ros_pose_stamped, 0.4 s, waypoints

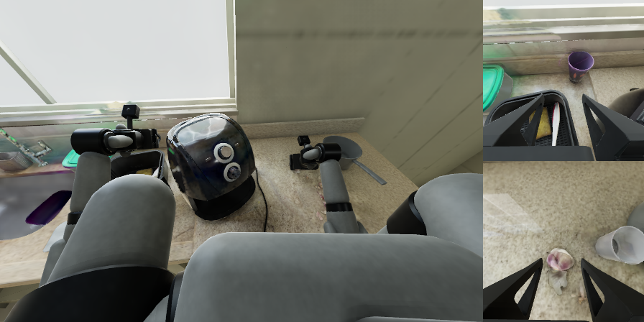R 550 -199 30, 57 1 -82, 4 -100 1, 63. L 532 419 185, 82 6 -57, 7 -100 0, 65. Base. Camera 62 62 545, 70 0 -71, 1 -100 1
right_pose: {position: {x: 0.5497, y: -0.1994, z: 0.0302}, orientation: {x: 0.954, y: 0.022, z: 0.300, w: 0.001}}
right_gripper: {position: 0.0630}
left_pose: {position: {x: 0.5319, y: 0.4185, z: 0.1850}, orientation: {x: -0.885, y: -0.028, z: -0.464, w: 0.017}}
left_gripper: {position: 0.0653}
base: {forward: 0.0000, left: 0.0000, turn_left: 0.000}

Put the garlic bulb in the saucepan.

right_pose: {position: {x: 0.5512, y: -0.1978, z: 0.0137}, orientation: {x: 0.954, y: 0.021, z: 0.299, w: -0.001}}
right_gripper: {position: 0.0623}
left_pose: {position: {x: 0.5321, y: 0.4187, z: 0.1850}, orientation: {x: -0.885, y: -0.028, z: -0.464, w: 0.018}}
left_gripper: {position: 0.0657}
